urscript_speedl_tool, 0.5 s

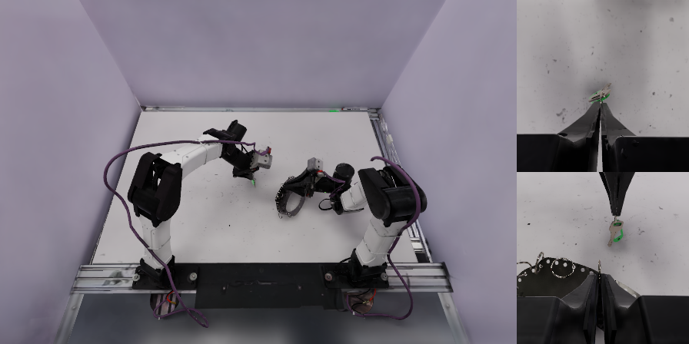R 107 763 405, -99 4 15, 15 1 99, 2. L -21 775 448, 64 76 -8, -13 0 -99, 3. Camera 854, 0 86 52, 100 0 0

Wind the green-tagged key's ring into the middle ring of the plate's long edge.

speedl(in_tool([0.000, 0.000, 0.000, 0.00, 0.00, 0.00]), a=5) # right
rq_move(255) # right
speedl(in_tool([0.000, 0.000, -0.001, 0.01, 0.01, 0.00]), a=5) # left
rq_move(255) # left
